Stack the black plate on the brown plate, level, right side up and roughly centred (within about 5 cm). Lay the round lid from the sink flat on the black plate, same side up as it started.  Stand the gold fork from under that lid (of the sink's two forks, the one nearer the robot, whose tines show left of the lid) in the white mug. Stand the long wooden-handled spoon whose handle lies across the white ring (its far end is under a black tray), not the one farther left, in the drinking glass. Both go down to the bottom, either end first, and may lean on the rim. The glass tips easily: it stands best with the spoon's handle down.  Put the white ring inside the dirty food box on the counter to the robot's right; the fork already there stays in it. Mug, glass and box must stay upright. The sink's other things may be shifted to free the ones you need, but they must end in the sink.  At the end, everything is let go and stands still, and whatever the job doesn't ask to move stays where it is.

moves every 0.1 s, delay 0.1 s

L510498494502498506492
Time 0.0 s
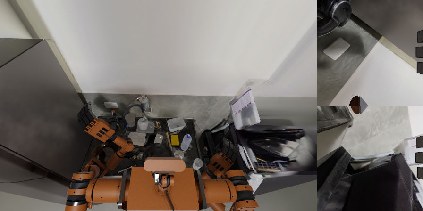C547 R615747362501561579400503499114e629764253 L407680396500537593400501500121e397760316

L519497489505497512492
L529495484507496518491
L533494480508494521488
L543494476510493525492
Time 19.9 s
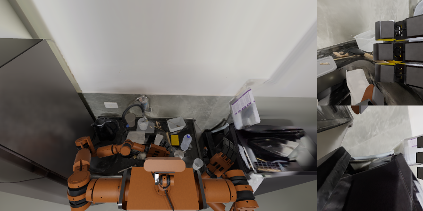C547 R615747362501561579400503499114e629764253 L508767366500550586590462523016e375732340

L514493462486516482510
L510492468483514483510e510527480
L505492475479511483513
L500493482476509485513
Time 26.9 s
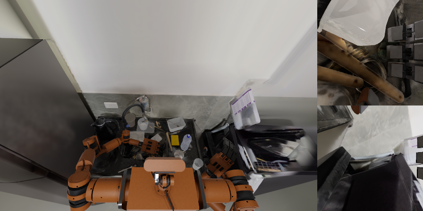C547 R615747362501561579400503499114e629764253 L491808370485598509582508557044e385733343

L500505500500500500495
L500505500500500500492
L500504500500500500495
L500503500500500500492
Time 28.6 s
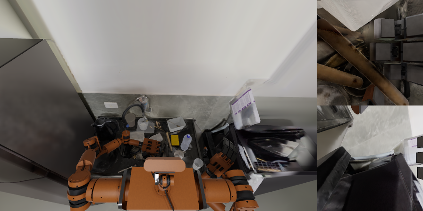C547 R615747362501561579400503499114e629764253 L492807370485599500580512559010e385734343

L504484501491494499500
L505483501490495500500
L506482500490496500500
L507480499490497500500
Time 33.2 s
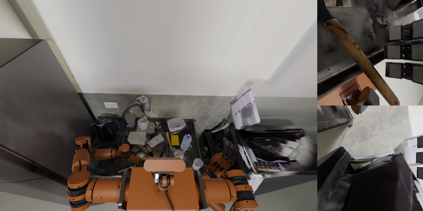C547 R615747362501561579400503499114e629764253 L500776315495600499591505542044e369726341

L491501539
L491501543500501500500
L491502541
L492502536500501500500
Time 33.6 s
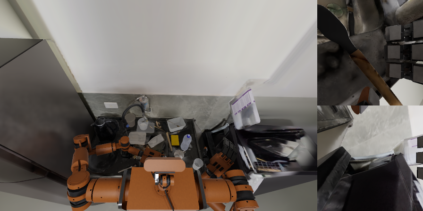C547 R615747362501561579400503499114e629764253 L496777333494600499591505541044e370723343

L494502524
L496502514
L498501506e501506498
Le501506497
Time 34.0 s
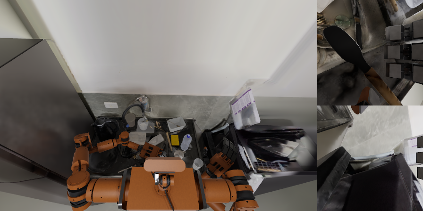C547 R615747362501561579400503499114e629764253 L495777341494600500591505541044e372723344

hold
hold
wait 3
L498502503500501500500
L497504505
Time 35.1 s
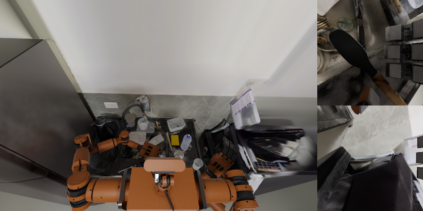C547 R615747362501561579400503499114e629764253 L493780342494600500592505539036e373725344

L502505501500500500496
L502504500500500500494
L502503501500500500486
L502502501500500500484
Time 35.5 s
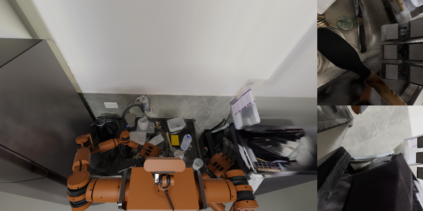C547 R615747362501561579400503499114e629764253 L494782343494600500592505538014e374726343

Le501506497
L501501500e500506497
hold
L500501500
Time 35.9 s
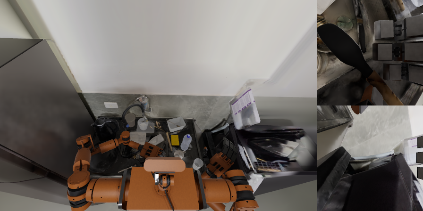C547 R615747362501561579400503499114e629764253 L494782343495600500592505538015e375728343

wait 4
L501495498
L503490497
L504488498
L504488498
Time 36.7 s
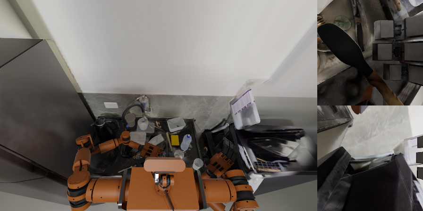C547 R615747362501561579400503499114e629764253 L496779342495600500592505538015e375727343

L502493498
L501498500
hold
hold
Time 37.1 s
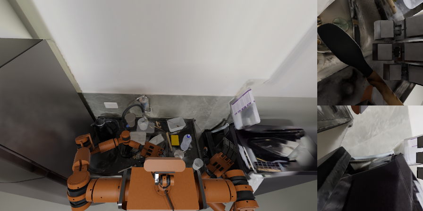C547 R615747362501561579400503499114e629763252 L496778342495600501592504538015e375726344

R501497495 L505497495
R503494489 L511495491
R504490483 L518490490
R505488480 L523486491502500499500
R508487477 L530479496504500499500
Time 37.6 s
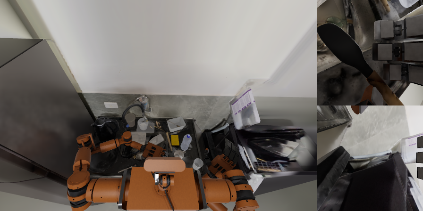C547 R616744357501561579400502499114e631761249 L502775338495600501592504539015e377725345

R510486476 L534475500504500499500
R512486477 L539469507506501498500e528492514
R514487480 L540465513508501497500e532491514
R515490485e510483481 L541465515510501497500
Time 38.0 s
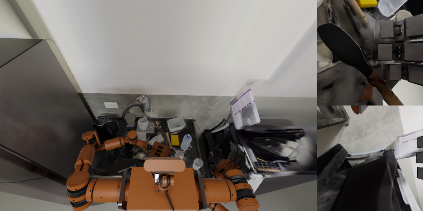C547 R620738347500561579400502499114e637755241 L516764339497600508593500538015e387722351

R516492488e509484482 L542463515511501497500
R513495491 L541463512514501496500
R510496493 L541463509517501495500e532488508
R506498496 L542463507520502494500e534491505
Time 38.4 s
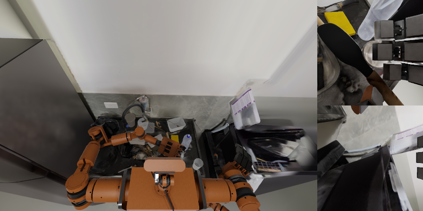C547 R627735342501561579400503499114e641750235 L536747346503596529593486535015e402713357

L541465505521502493500
Re494499494 L541465504523502493500
Re492499493 L541465503523502493500
L537467503523502493500e532492498
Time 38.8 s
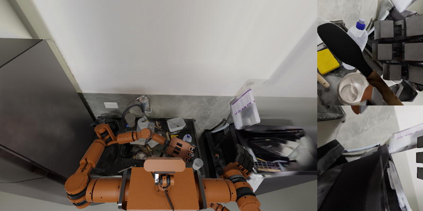C547 R628735342501561579400502499114e642748234 L553731348514580558591466525015e415707358

L532470503523502493500e529499496
L525476503523502493500
L519479502522502494500
Re491499493 L513483502521502494500
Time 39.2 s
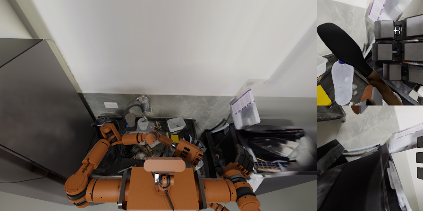C547 R628735342501561579400502499114e641748233 L563722349522558578588453511015e424705358

Re490499492 L509486501521502494500e507513495
L507487501521501494500e507520494
L507487502521501493500
L506489503519502494500
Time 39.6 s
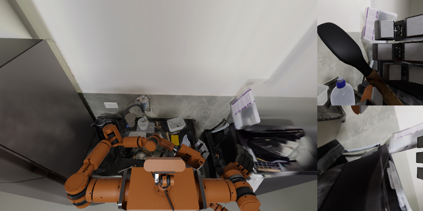C547 R628735342501561579400502499114e639748231 L568715350528525593583444490015e427708356

L506490502516502495500
Re491499494 L505492501513501497500e507519492
Re491499493 L503494501510500497500e508525490
L502497501505500498500
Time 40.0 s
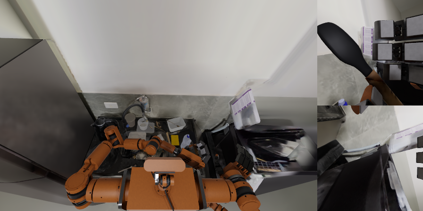C547 R628735342501561579400502499114e638747230 L570712351531506595579443478015e428710355

hold
hold
hold
hold
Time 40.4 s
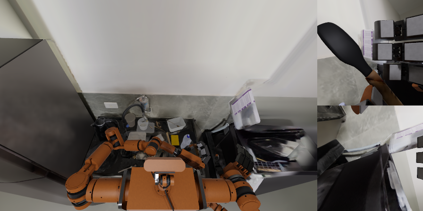C547 R628735342501561579400502499114e637747230 L570712351531503595579443476015e429713354

hold
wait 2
L500504498503500501500
L500508497505499501500
L501513495507498502500e506519491
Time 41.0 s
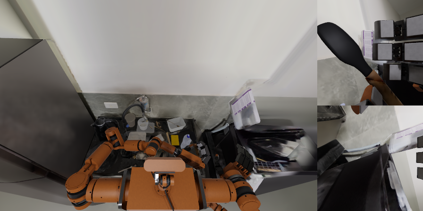C547 R628735342501561579400502499114e637747230 L570712351530501595579444475015e430714354

L502517494508498502500e509525487
L503521493507499502500
L504523494506499503500
L505523494504499503500
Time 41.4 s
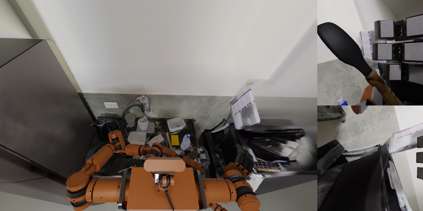C547 R628735342501561579400502499114e637747230 L571720348529492595581450471015e432720350

L506524495503500502500e506519488
L505524496e505520487
L504525496500500502500
L504521496501500502500
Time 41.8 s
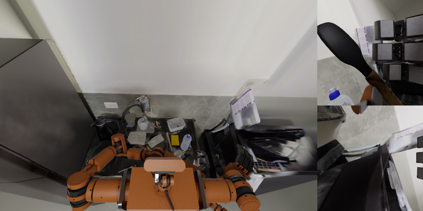C547 R628735342501561579400502499114e637747230 L573730346529489595583453470015e434726346

L504519496501500502500
L504514497
L503511498501500501500
L502507498
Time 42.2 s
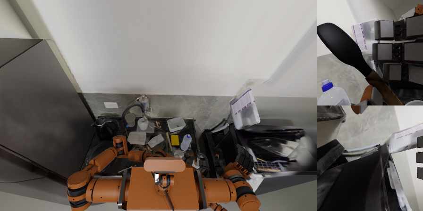C547 R628735342501561579400502499114e637747230 L575738345529488595584456469015e435728345

L502505499
L501503499
L500501500
hold
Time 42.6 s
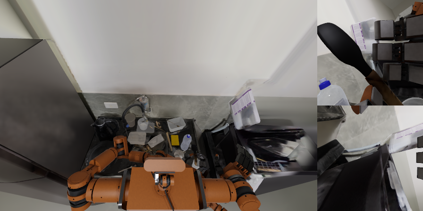C547 R628735342501561579400502499114e637747230 L575739345529488595584456469015e436729344

hold
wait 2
L499500501501500501510
L498500502501500501510
L497500502500500500509
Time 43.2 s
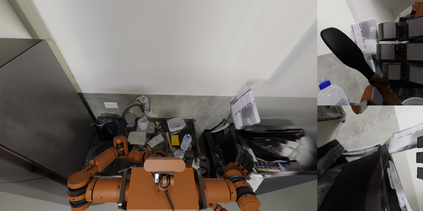C547 R628735342501561579400502499114e637747230 L575739345529488595584456469023e435729344

L497500502500500500510
L496500501500500500519
L496499499500500500520
L494498494500500500512
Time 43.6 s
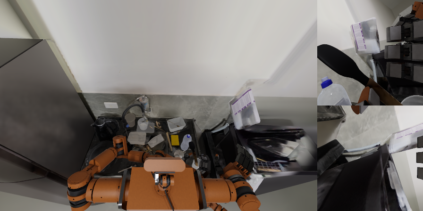C547 R628735342501561579400502499114e637747230 L574739345529488595584456468049e434729344

L493496490500500500507
L488494488
L484494487
L477494494
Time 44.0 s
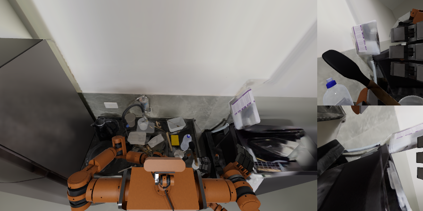C547 R628735342501561579400502499114e637747230 L570736341529488595584456469058e431730345

L472494501
L470496509
L471496514
L476497516
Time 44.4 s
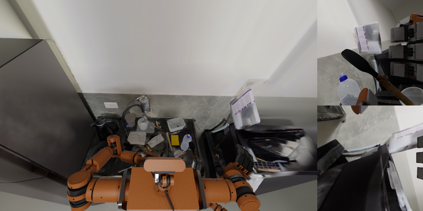C547 R628735342501561579400502499114e637747230 L557735342529488595584456468058e421730347

L481498515
L490499509
L497500503
hold
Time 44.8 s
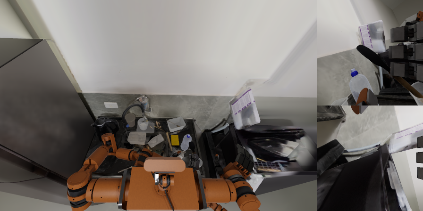C547 R628735342501561579400502499114e637747230 L552735346529488595584457469058e414729350

hold
L491504506498499499500
L482507513495498498500
L475511520493497497500
L470514523492497496500
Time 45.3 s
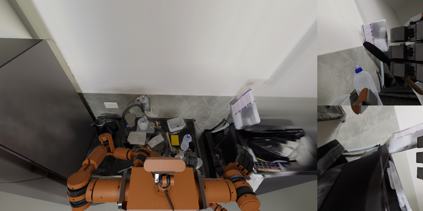C547 R628735342501561579400502499114e637747230 L546737351527492596583452473058e405730349

L462518528489496495500
L457520531487495495500
L460518529484494495506
L463516528481493494506
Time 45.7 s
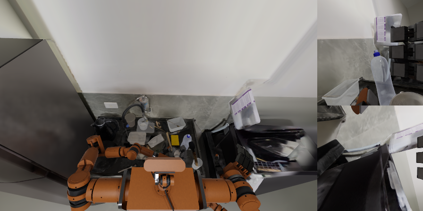C547 R628735342501561579400502499114e637747230 L530743363521507598581442487063e388733344

L469511523478493493500
L474507520476492493500e479508484
L483501515473491492506e486504490
L488497512470490492506
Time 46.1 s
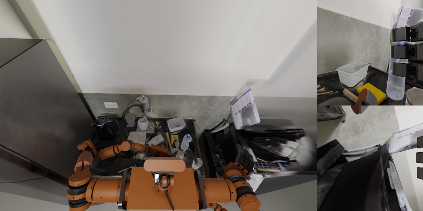C547 R628735342501561579400502499114e637747230 L520746370513535593575435514066e379737338

L492498512470488492500
L495498513470487492505
L496502515471486492500
L497505517472484492500
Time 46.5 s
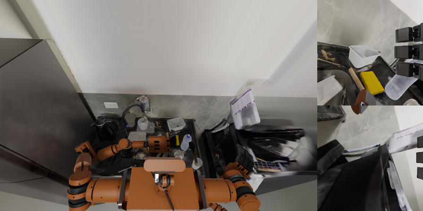C547 R628735342501561579400502499114e637747230 L517745377504575566558445560070e377738336

L497509520473482492500
L498512522474481493500
L497513522476478495500
L496513519478477497500
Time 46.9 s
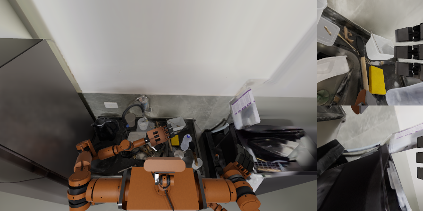C547 R628735342501561579400502499114e637747230 L516750385498593536535467588071e377735339

L493512515481476501500
L491512512483474504500
L489511506486473508500e539498514
L487511501488472510500e549507508
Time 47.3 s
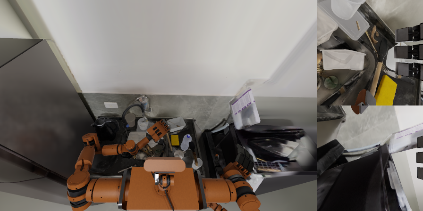C547 R628735342501561579400502499114e637747230 L512755392487599508499491600071e387727348

L483514493489472509500
L479515491492471509500
L475520486494471506500
L473522482496472503500
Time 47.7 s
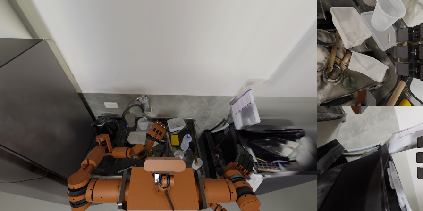C547 R628735342501561579400502499114e637747230 L502761389476596485453502588071e409733346

L468528477498472500500
L466530474501472498500
L467527476502475497500
L472524479502479497500
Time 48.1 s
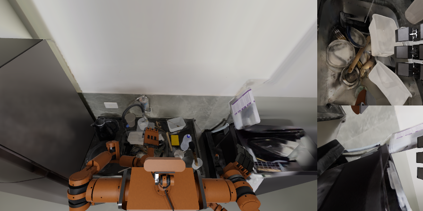C547 R628735342501561579400502499114e637747230 L487774380485596476422504562071e420743338

L477520483501483497500
L481516485501486498500
L490508492501493499500
L498502498
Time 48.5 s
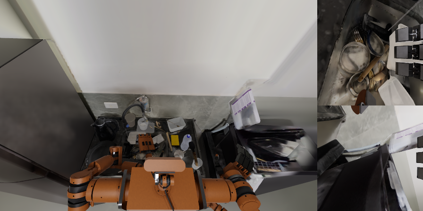C547 R628735342501561579400502499114e637747230 L480781373493596474411506546071e422748332

hold
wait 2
L495504496497498501490
L489509491495495502490
L486515487493493503486
